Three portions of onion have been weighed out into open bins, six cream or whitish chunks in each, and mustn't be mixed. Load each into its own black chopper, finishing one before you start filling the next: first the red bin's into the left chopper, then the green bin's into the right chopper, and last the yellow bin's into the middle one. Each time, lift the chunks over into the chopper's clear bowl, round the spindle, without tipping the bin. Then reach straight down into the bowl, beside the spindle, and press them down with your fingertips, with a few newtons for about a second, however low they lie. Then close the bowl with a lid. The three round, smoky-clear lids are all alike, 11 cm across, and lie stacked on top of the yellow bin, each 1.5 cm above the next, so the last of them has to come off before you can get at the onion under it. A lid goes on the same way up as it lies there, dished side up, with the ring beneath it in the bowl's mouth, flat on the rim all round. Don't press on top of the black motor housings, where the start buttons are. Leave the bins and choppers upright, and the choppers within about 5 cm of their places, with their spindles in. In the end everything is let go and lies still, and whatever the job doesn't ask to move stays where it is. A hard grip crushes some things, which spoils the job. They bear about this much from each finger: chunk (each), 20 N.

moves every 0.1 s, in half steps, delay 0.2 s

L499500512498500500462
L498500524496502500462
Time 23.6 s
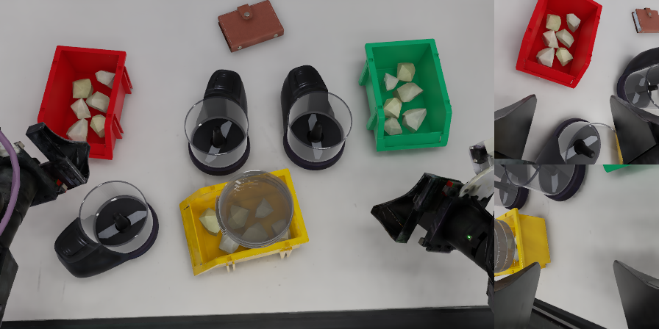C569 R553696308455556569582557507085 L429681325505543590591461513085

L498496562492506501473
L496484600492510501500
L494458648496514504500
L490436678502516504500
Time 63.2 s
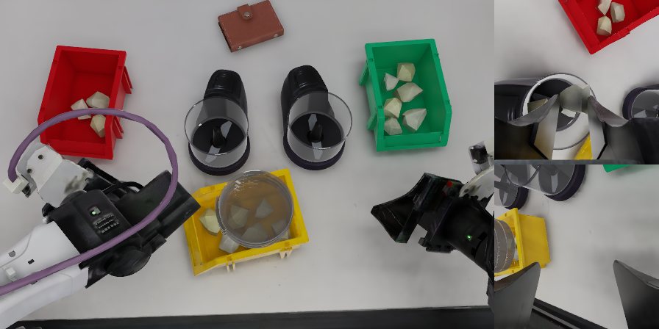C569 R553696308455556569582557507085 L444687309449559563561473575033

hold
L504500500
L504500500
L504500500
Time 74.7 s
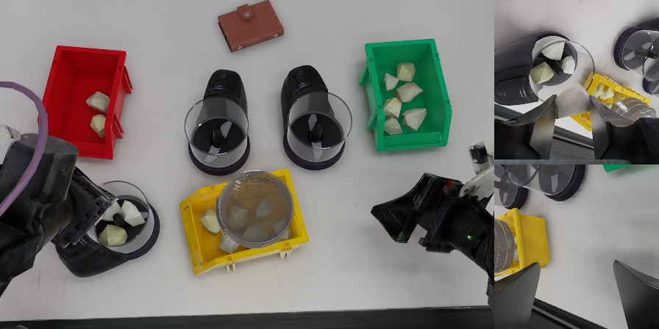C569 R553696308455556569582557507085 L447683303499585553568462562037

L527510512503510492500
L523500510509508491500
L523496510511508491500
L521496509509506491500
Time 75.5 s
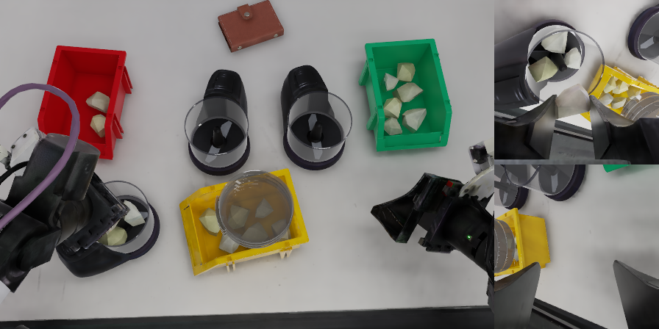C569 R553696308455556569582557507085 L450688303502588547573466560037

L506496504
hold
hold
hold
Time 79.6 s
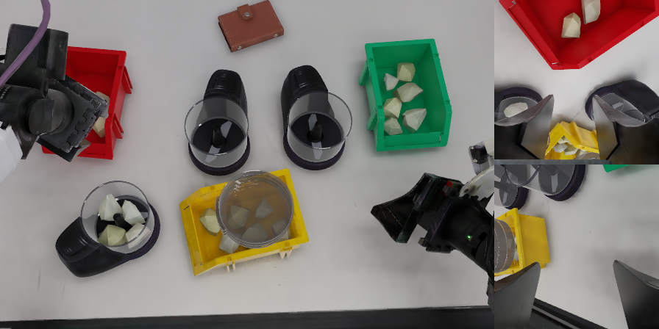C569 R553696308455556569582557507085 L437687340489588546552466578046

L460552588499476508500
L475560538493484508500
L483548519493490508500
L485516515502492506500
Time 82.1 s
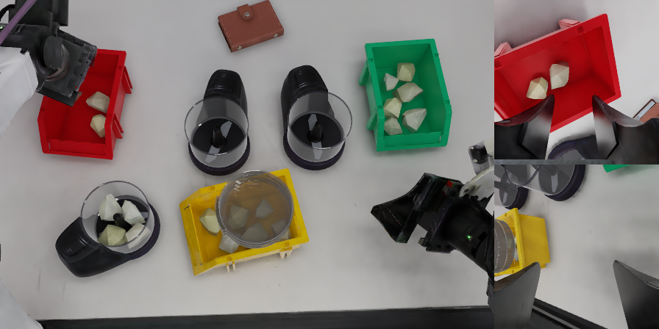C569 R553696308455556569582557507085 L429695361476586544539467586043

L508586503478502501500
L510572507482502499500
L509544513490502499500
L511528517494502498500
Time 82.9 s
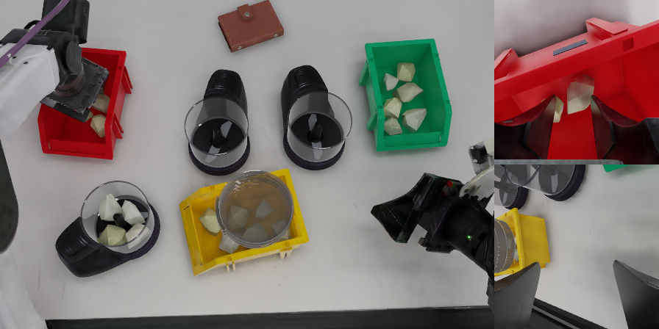C569 R553696308455556569582557507085 L429713359475592529539482590041

L511512517
L509508513
L509500513
L509498513
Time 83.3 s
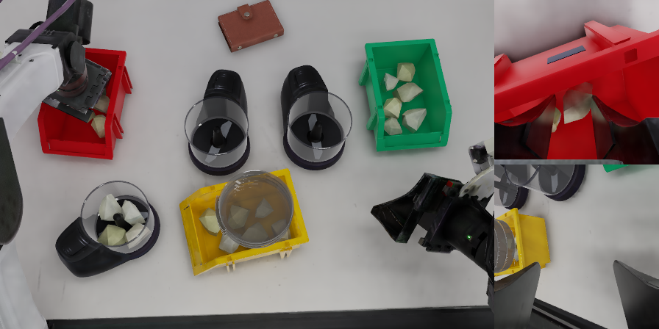C569 R553696308455556569582557507085 L429716360474592528539483591041

L509498513500502498495
L511498513500502498495
L509498511498502498492
L508498505498502498492
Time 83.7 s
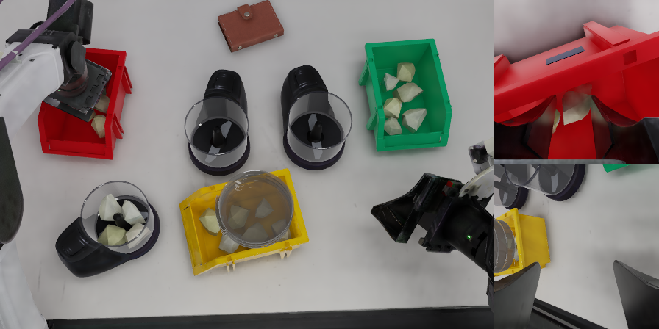C569 R553696308455556569582557507085 L429716361475592528539483590038

L506498498498502498492
L505500492496502500492
L505500492496502500492
L504500494498502500495
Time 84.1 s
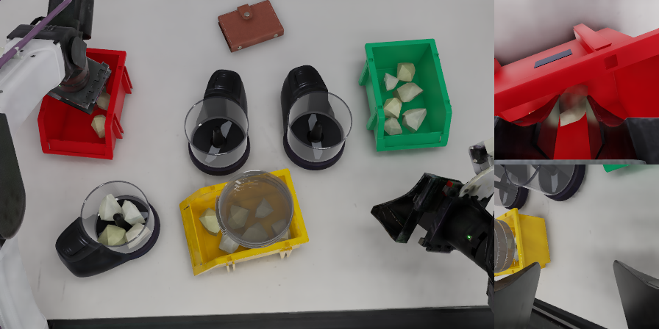C569 R553696308455556569582557507085 L429716363475592529539482590030

L502500496498500500495
L502500498500500500506
hold
hold
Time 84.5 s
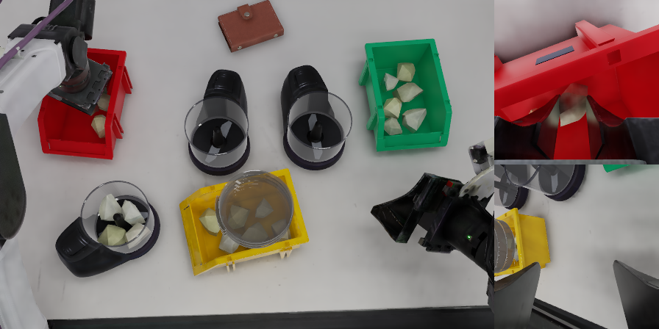C569 R553696308455556569582557507085 L430716362475593528539483590030

hold
L496484500504500500500
L494468502506498498500
L492438497514498499500
L490408493520498499500
L492362493526498498500
L493336490528498498500
L501332450520502507500
L511332417511504515500
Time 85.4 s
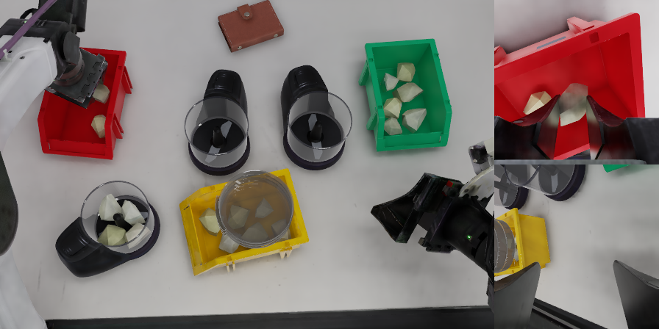C569 R553696308455556569582557507085 L430705362476591535539476589030

L523370369504506526500
L525402337502506536500
L518450317499506544500
L505490304493504552500
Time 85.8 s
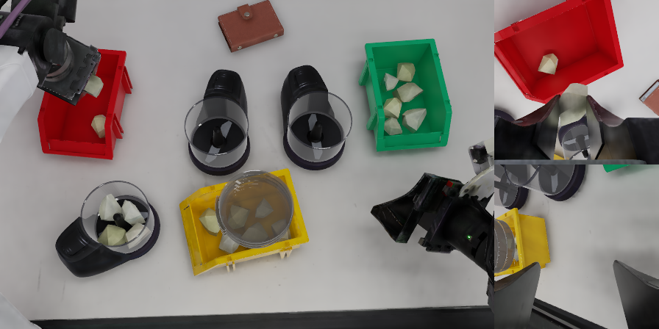C569 R553696308455556569582557507085 L435682351474587543545472585030

L498520315488504557500
L497530327488504563500
L487538361490502561500
L477540386490500561500
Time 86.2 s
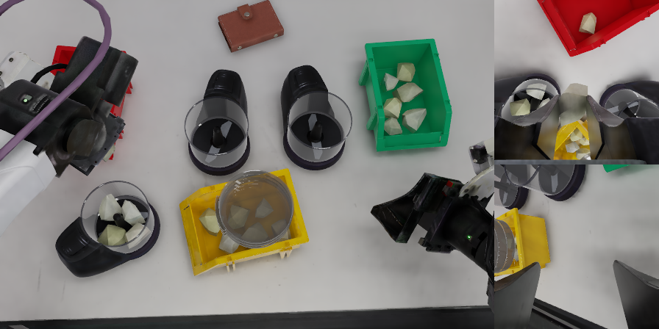C569 R553696308455556569582557507085 L444678323463582544559484579030

L462536433491492552500
L456534467491490544500
L457526489494490534500
L460514493498494524500
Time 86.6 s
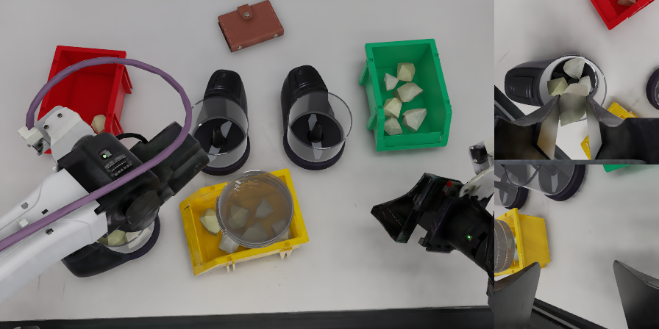C569 R553696308455556569582557507085 L447683306449575541565503576030

L464504494501496518500
L466502494501498516500
L466502494501498516500
L466502494501498516500
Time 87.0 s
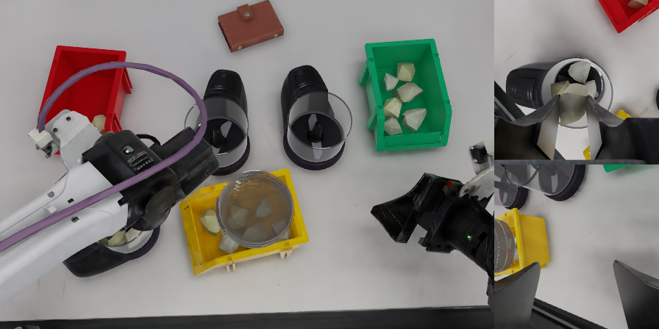C569 R553696308455556569582557507085 L447686306444573538563507578030

L472500494501498514500
L480498499501500510500
L488496501
L494498500
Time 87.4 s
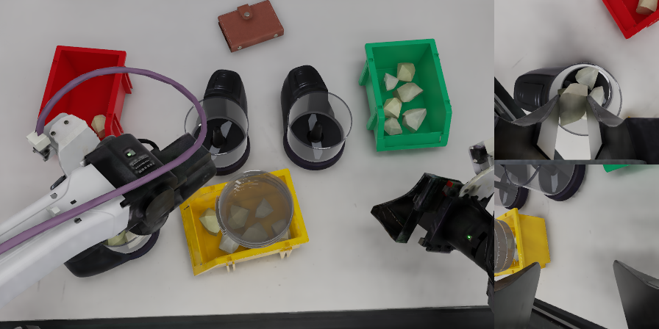C569 R553696308455556569582557507085 L444686305440570538562511578030

hold
hold
hold
hold
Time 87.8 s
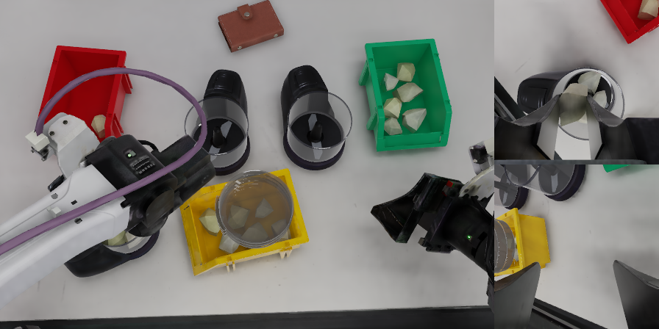C569 R553696308455556569582557507085 L442686305438568539562512578030

L496512500496498502500
L492522499490498507500
L494534500485498513500
L498544500481500515500
L500548500479500517500
L500548500479500517500
L502540502483500513500
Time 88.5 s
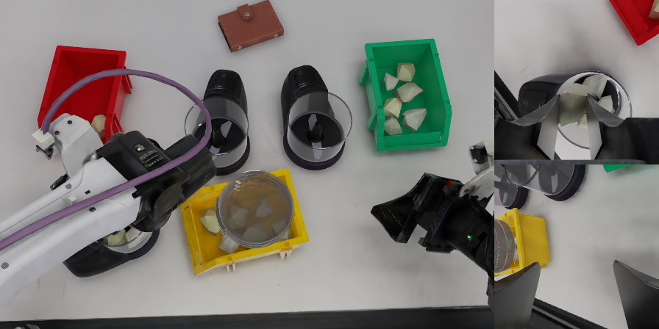C569 R553696308455556569582557507085 L441690305433567534559520578030

L504536502483500513500
L506524502490502507500
L506516504494502504500
L506508504498502500514
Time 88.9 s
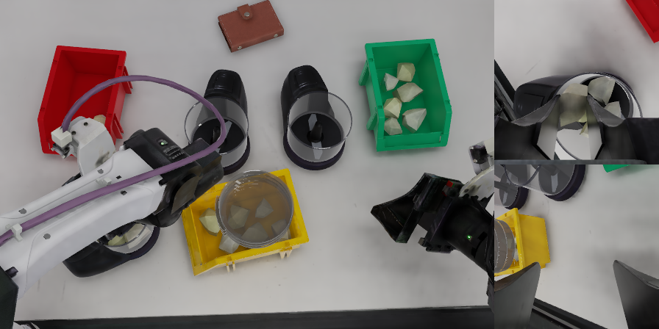C569 R553696308455556569582557507085 L440695305428564528557531576030

L506506504498500500508
L506506504498500500506
L504504500
L504504500
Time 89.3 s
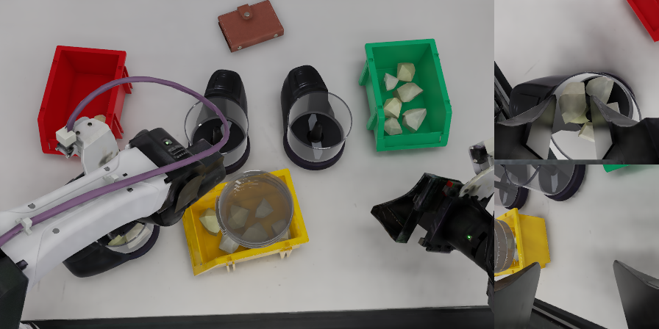C569 R553696308455556569582557507085 L440696305428563527557532576039

L504504500
L504500502
L504498502
L504498502
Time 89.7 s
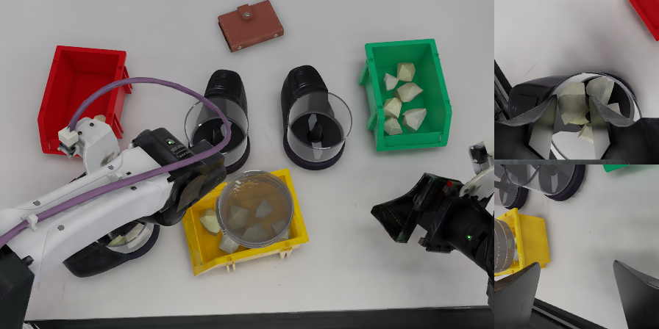C569 R553696308455556569582557507085 L440697305427563527556533575038

L504498502
L504498500
L504498500
hold
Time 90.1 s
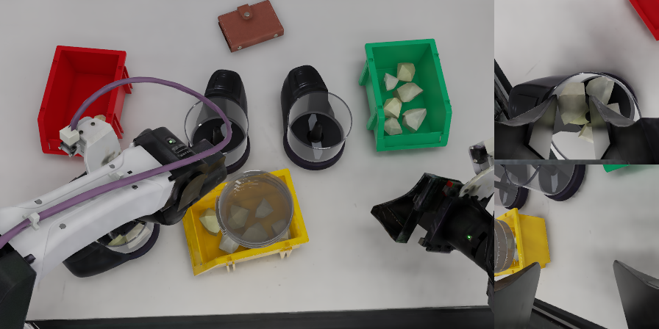C569 R553696308455556569582557507085 L440697305427563526557534575038

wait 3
L508488499507502492500
L512474501511504487500
L508434505522502477500
L503396510528498470500
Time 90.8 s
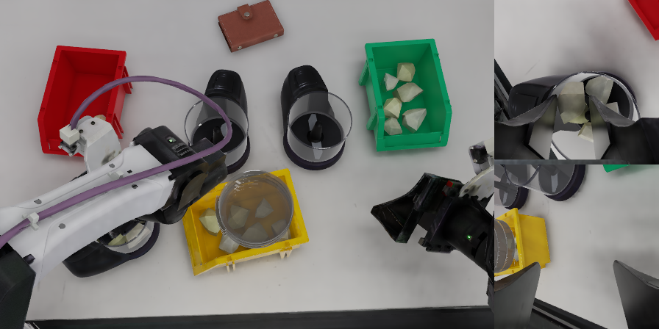C569 R553696308455556569582557507085 L441696305427563526557534575038

L487408551527474456524
L468440588520450445524
L450486617512434439518
L459514632510432433500
